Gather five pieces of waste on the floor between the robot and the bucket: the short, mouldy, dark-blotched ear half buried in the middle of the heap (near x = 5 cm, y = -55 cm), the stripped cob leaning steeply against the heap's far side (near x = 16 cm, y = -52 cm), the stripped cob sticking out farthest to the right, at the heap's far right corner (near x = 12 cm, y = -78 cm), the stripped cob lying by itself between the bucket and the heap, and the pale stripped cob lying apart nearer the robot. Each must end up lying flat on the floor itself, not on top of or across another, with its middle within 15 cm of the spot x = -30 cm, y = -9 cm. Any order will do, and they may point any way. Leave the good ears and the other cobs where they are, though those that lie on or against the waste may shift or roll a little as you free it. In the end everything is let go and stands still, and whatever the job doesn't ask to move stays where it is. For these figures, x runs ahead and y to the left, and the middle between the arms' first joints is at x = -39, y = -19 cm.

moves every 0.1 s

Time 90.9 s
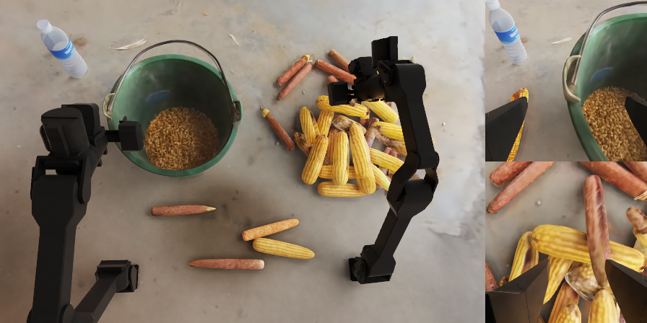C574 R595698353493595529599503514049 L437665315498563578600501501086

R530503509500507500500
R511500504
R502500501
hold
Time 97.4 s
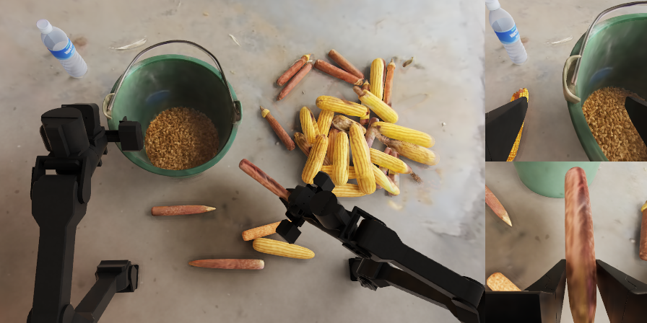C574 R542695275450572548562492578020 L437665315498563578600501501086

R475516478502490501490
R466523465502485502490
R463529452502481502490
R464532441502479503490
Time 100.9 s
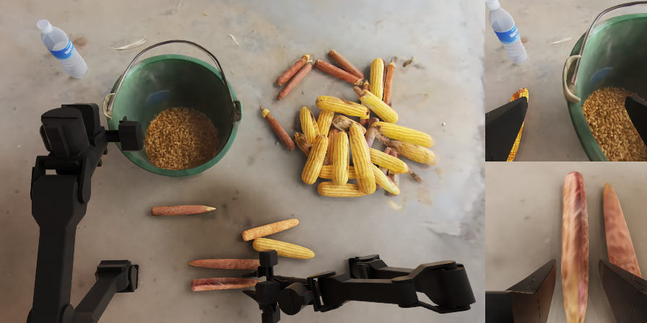C574 R521726217421562504497490599038 L437665315498563578600501501086

R517471513499504495500
R519467524497508491500
R520466536496510488500
R520467540495511487500
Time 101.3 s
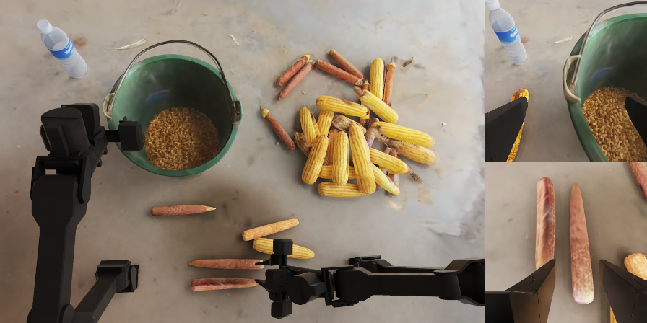C574 R528714228431572509507494600038 L437665315498563578600501501086

R520467543495512486505
R520468543495511485505
R519467543495511486506
R519467543495511486500
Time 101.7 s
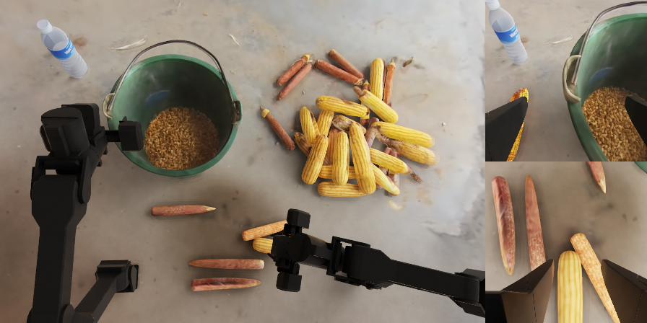C574 R535702243446583513520497598042 L437665315498563578600501501086

R520468543495512486505
R520468543495512485500
R519467543495511485500
R520468543495512486500
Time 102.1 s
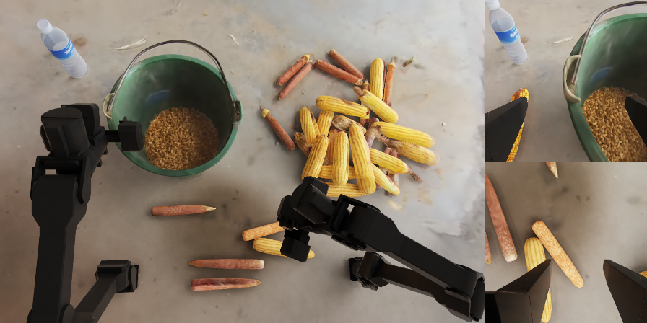C574 R543687263469594515538498592046 L437665315498563577600501501086

R518472537495510488500
R515477532496509489500
R508488517498505494500
R502495505
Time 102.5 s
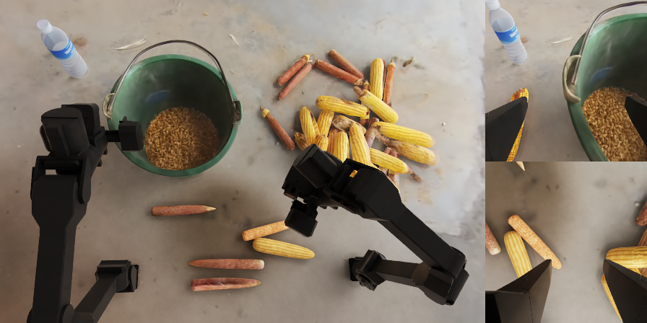C574 R548679274482597513547497588046 L437665315498563577600501501086

hold
hold
hold
R497501504
R493505516499503499500
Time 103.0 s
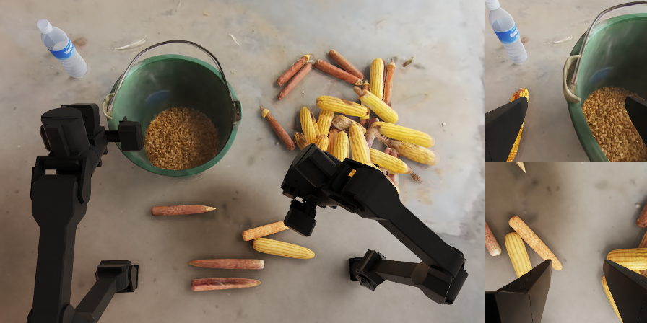C574 R547680275482597513547497588046 L437665315498563577600501501086

R489511531498507498500
R486518547498510498500
R486526559498512498500
R489534568498513498500
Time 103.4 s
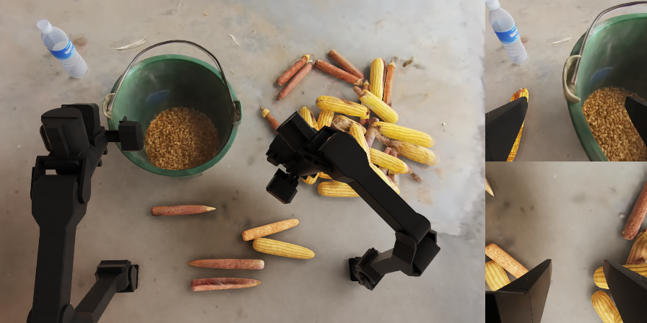C574 R541689295486598512559498581046 L437665315498563578600501501086

R495543572497514497500
R502548573497515498500
R508552569497515498500
R513554561497513498500
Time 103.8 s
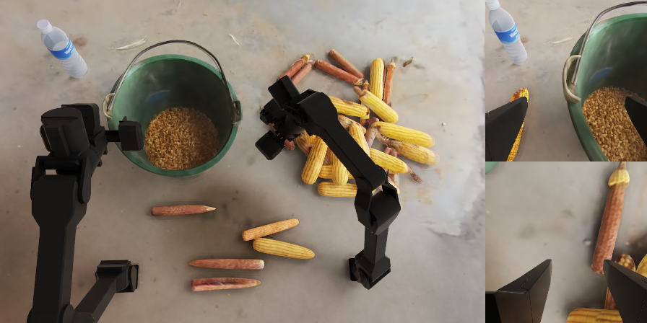C574 R543709323492599510574499567046 L437665315498563578600501501086

R515548549497511498500
R514538536498508499500
R510523521499505499500
R504508509
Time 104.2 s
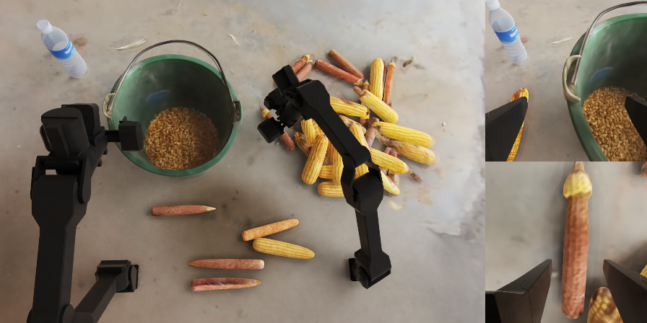C574 R547723335495600508580499560046 L437665315498563578600501501086

hold
hold
hold
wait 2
R500505500
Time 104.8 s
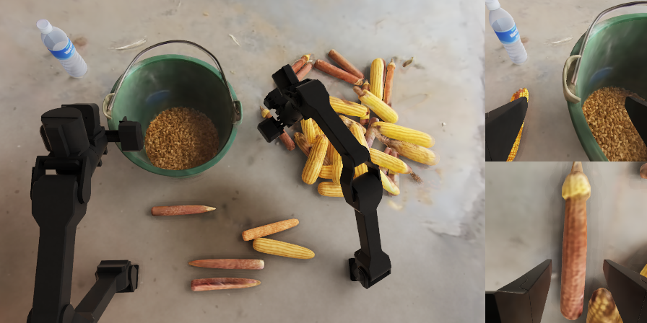C574 R548723336495600508580499560046 L437665315498563578600501501086

R500511499500501500500
R500513500500502500500
R501513501
R500511501
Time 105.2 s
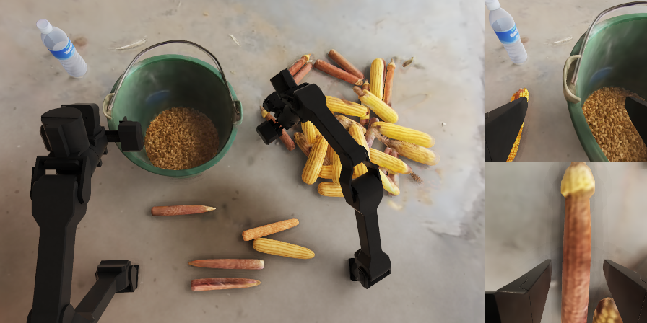C574 R547728335495600508581499558046 L437665315498563578600501501086

R500512500
R500510501
R500508500
R500504500500501500460
